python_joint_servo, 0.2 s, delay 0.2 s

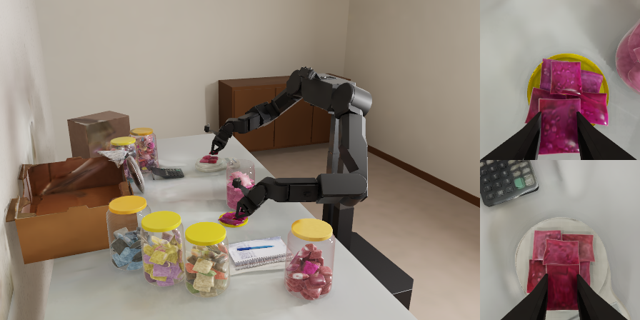R joints -16 53 36 -112 -51 -64 59, 399 -394 89, 48 -23 -85, -43 -90 0, 29. L joints 24 -37 -26 82 43 -34 -54, 476 228 47, 40 -46 -79, -75 -66 0, 35. Camera 981 1630 809, -32 -88 -34, -94 34 0
right.servo_j([-0.286, 0.930, 0.621, -1.946, -0.889, -1.113, 1.027])
right.gripper.move(0.029)
left.servo_j([0.423, -0.641, -0.455, 1.428, 0.750, -0.590, -0.937])
left.gripper.move(0.035)

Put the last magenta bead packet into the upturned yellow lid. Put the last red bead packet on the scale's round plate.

right.servo_j([-0.263, 0.905, 0.595, -1.905, -0.902, -1.085, 0.975])
right.gripper.move(0.019)
left.servo_j([0.429, -0.608, -0.472, 1.404, 0.708, -0.606, -0.889])
left.gripper.move(0.025)
